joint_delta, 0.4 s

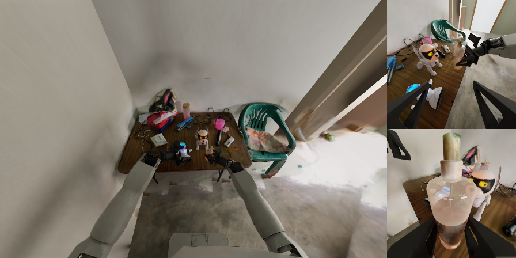R joints -1 -13 14 81 -7 2 37, 600 -52 141, 63 75 -18, 76 -64 -1, 46. L joints 1 29 -15 -102 11 21 47, 546 103 236, 43 -81 -41, -88 -47 1, 89. Torso joints -205. Base. Camera 158 58 865, 69 -1 -73, 0 -100 1

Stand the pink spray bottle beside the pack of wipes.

R483504527492502501534489 L538482464533488481516500 B500500500
